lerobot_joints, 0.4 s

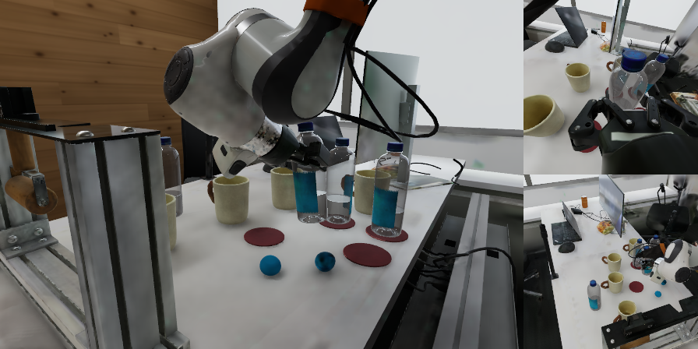R joints 14 17 -5 -132 -63 109 -40, 461 -126 163, -7 -88 -47, -99 0 14, 66. Camera 169 416 303, 59 -77 -25, -79 -61 0
{"j1.pos": 14.3, "j2.pos": 17.5, "j3.pos": -4.7, "j4.pos": -132.0, "j5.pos": -62.8, "j6.pos": 109.2, "j7.pos": -39.8, "grip.pos": 74}

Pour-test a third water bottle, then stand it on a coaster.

{"j1.pos": 16.2, "j2.pos": 3.3, "j3.pos": -4.5, "j4.pos": -154.7, "j5.pos": -66.5, "j6.pos": 110.5, "j7.pos": -21.8, "grip.pos": 50}
